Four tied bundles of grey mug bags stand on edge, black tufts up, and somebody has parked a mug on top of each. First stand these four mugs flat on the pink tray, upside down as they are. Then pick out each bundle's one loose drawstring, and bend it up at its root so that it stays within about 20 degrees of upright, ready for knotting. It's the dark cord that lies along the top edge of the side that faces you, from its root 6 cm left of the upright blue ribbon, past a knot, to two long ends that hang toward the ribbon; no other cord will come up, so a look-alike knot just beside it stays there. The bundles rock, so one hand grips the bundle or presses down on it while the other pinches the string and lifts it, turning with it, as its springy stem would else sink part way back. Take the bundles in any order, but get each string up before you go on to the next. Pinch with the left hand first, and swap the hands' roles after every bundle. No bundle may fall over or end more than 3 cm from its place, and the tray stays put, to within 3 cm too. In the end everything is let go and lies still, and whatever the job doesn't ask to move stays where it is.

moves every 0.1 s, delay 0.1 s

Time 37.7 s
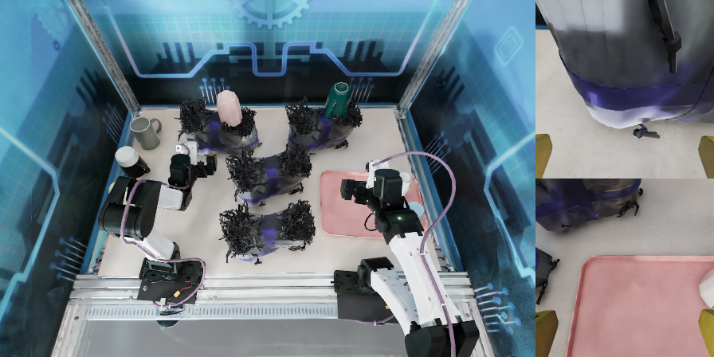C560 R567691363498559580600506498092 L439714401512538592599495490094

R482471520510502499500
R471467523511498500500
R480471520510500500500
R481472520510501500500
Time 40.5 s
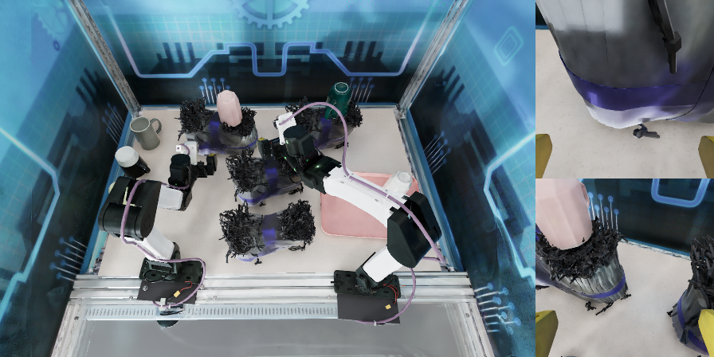C560 R501674393462535586592501540092 L439714401512538592599495490094

R461479516509492501500
R456478519509491502500
R463483514508493502500
R469485511507493501500
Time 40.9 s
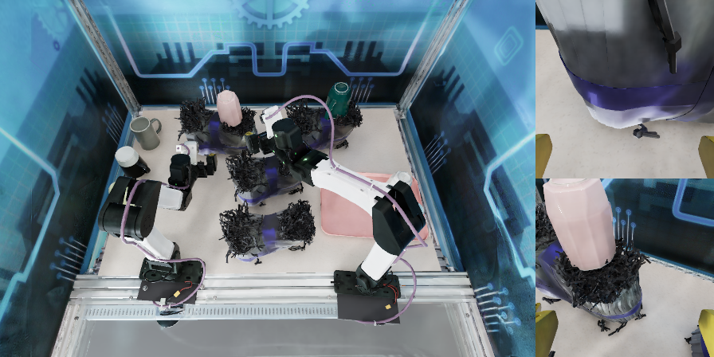C560 R491672398456532584589500547092 L439714401512538592599495490094

R472484510507494501500
R472482511507494501500
R474484509506495502500
R478487507505496501500
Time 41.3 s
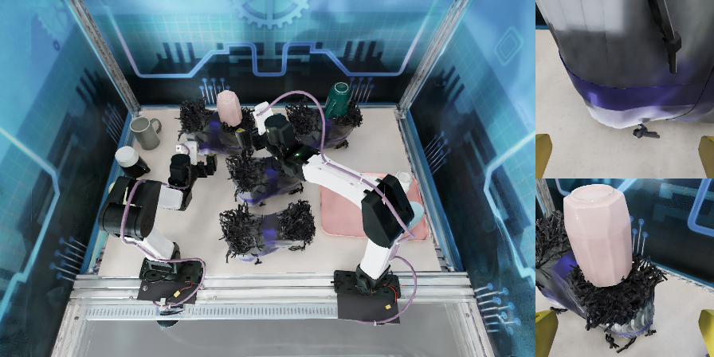C560 R485671401452529582586499551092 L439714401512538592599495490094

R480488506505496501500
R482488506505497501500
R483488506505497501500
R483488505505497501500
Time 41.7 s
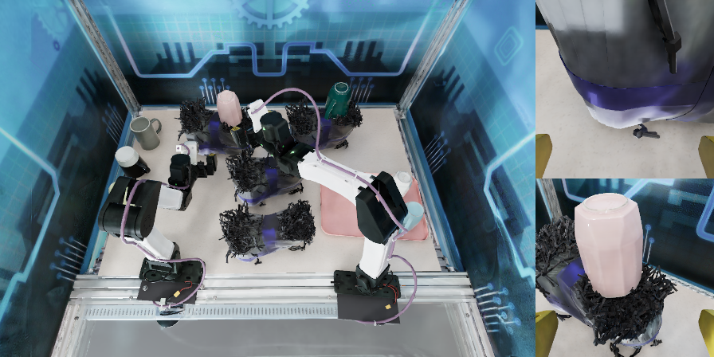C560 R481670402449528582585498553092 L439714401512538592599495490094

R482488505505497501500
R485489504504497501500
R488490503504498501500
R490490502504498501500
